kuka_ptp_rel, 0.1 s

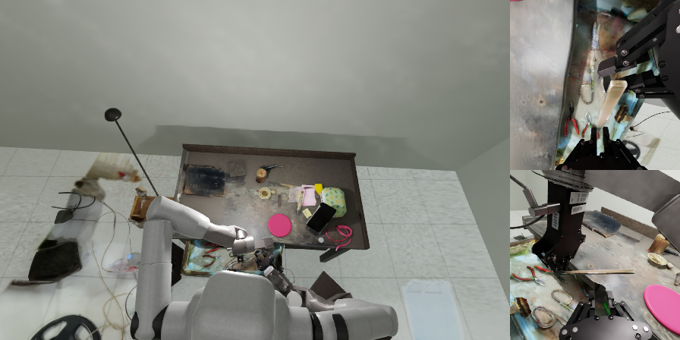R joints 9 58 -87 -110 12 -16 -40, 263 -60 62, 74 62 -26, 67 -71 20, 19. L joints -96 7 126 -109 -126 53 35, 254 33 58, 0 8 -100, -97 -24 -2, 8. Camera 56 -24 1249, 48 0 -88, 5 -100 2

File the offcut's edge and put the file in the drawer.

R: GRIP(0.0)
L: PTP_REL {A1 0.78, A2 1.43, A3 1.11, A4 -0.74, A5 2.42, A6 -0.75, A7 -0.38}
L: GRIP(0.0)
